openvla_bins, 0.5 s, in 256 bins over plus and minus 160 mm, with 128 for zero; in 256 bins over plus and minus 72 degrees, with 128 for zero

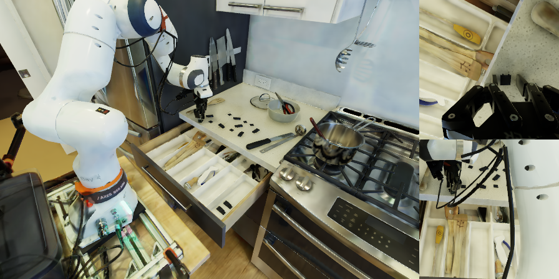R -47 -117 1164, 1 79 62, 36 -58 73, 38. Camera 638, -1 -79 -62

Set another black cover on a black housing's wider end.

128 128 128 128 127 128 0
